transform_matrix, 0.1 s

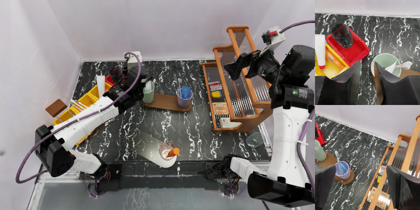R 324 -279 407, 89 42 -18, 43 -90 0, 90. L 373 125 278, 95 14 -30, 13 -99 -5, 19. Camera -123 11 849, 51 2 -86, 0 -100 -2
right matrix: 0.165 0.429 0.888 0.324 0.073 -0.903 0.423 -0.279 0.984 -0.005 -0.180 0.407; gripper: 0.090
left matrix: 0.299 0.131 0.945 0.373 -0.006 -0.990 0.139 0.125 0.954 -0.047 -0.296 0.278; gripper: 0.019

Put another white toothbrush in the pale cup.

right matrix: 0.165 0.430 0.888 0.324 0.073 -0.903 0.424 -0.279 0.984 -0.005 -0.180 0.408
left matrix: 0.523 0.397 0.754 0.354 0.184 -0.917 0.355 0.217 0.832 -0.047 -0.552 0.274; gripper: 0.020
